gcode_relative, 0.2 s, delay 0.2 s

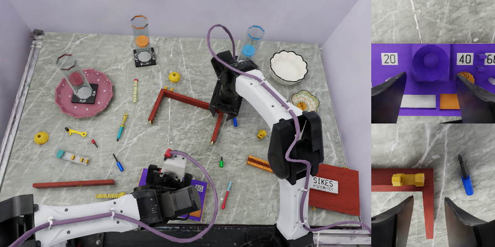R 404 -144 37, 16 -6 -99, -31 -95 1, 41. L 154 26 50, 63 -13 -77, -21 -98 -1, 67. Camera 11 12 851, 40 -4 -92, 1 -100 5

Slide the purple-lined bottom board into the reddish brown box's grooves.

T1 G91 G1 X-0.4 Y-0.2 Z-0.1 A0.0 B0.0 C0.0 S40.6
T2 G91 G1 X0.1 Y0.1 Z-3.3 A0.0 B0.0 C0.0 S67.1
